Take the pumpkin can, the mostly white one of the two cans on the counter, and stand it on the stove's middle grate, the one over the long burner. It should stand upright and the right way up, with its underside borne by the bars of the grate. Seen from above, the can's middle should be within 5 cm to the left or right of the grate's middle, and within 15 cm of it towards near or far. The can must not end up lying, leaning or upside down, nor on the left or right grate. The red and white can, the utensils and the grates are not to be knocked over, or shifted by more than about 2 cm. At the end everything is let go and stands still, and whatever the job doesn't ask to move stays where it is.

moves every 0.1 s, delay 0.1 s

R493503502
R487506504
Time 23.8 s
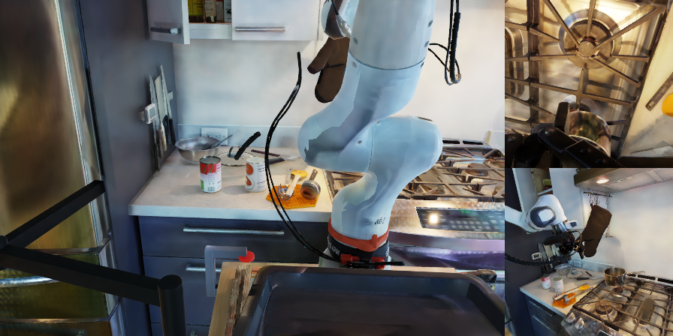C521 R584560533517595525402519495088e547476402

R470513508499498501500
R457520512499498502500
R439529516499496504500
R429535520499496505500
R423538521498495505500
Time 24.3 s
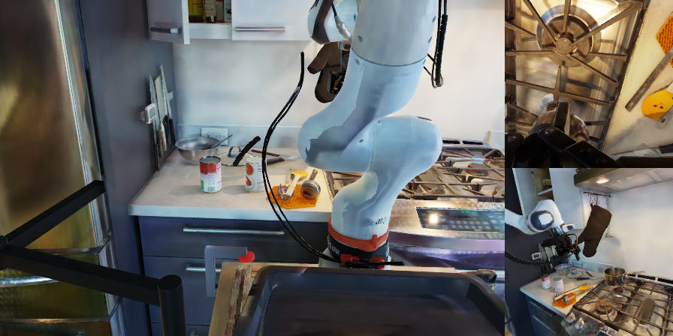C521 R570565536514596524402517490088e547476405

R422540522498494506500
R422540523497493506500
R423539525497493506500
R424539527497493506500
R424539530497494507500
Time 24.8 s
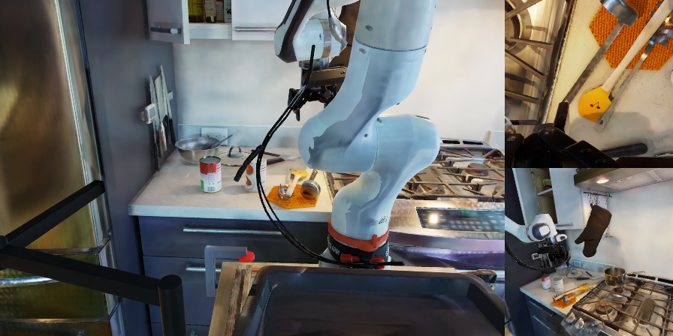C521 R540580543506598521403510478088e546475418

R424542531497494507500
R425545531497495506500
R432546530497496505500
R438547529497497505500
R453541526498498503500
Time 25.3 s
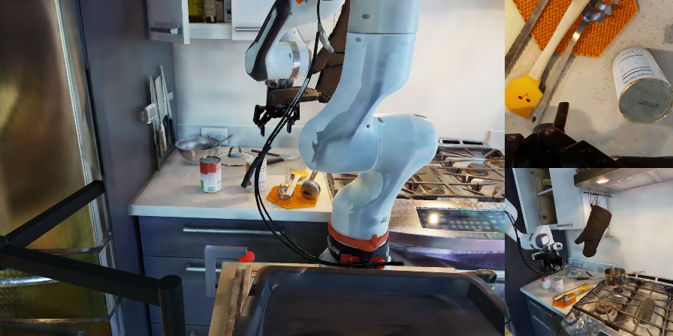C521 R513596551497598517405503469088e543477438

R465536523
R480522518
R490511513
R496502509
R499498507
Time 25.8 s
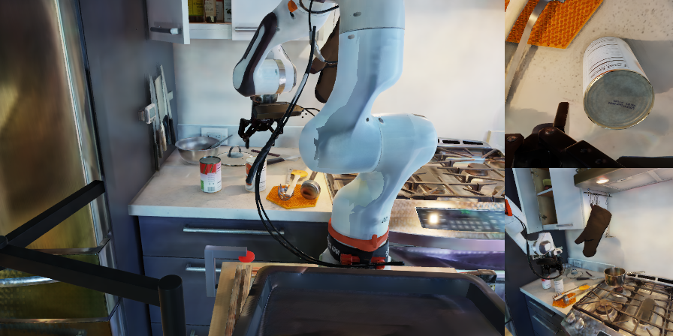C521 R502607556494599515406500467088e540482451

R500497505
R500498504
R500499503
R500500502
hold
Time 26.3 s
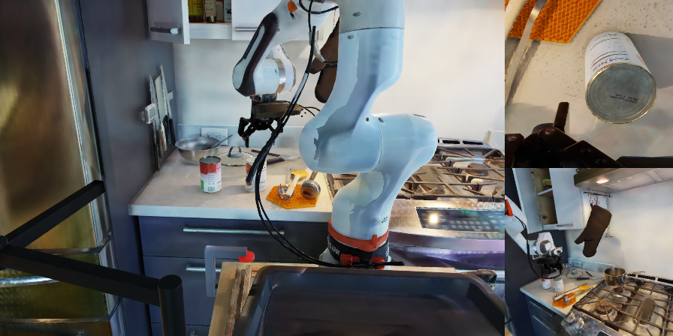C521 R502607557495599516405501468088e540482452

hold
hold
R497505502
R495510504
R493520507
R491528509
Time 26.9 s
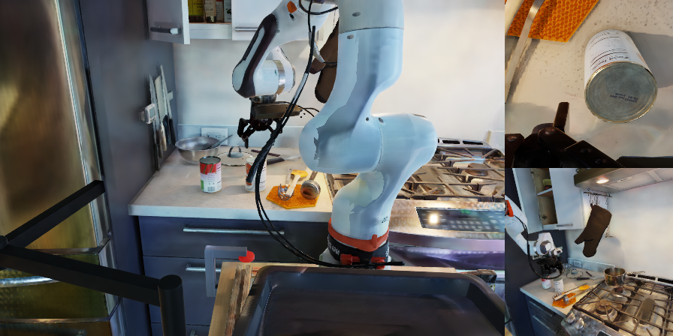C521 R502608558495599516405501468088e540483453

R492533509
R494534509
R497531508
R499526508
R501522507
